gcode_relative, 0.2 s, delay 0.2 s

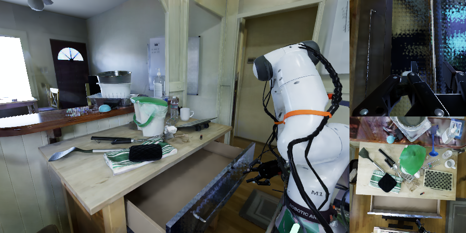R 243 -170 -117, 73 53 -44, 50 3 86, 41. Camera -3 635 403, 66 -71 -26, -73 -68 0

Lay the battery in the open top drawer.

G91 G1 X2.7 Y-10.2 Z32.9 A-4.8 B-0.9 C4.8 S50.6
